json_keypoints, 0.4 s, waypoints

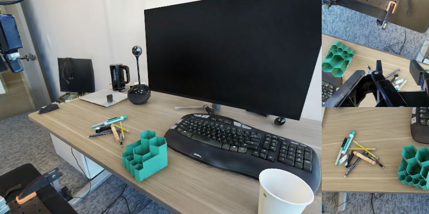R 333 146 340, 15 3 -99, -37 93 -3, 47. Camera 258 -332 388, 70 60 -38, 64 -77 -4
{"arm": {"points": [315.3, 143.2, 458.5, 345.2, 115.2, 340.8, 320.6, 177.7, 338.9]}}

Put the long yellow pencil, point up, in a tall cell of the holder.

{"arm": {"points": [458.8, 162.5, 351.9, 485.6, 162.1, 233.5, 457.9, 187.0, 233.0]}}
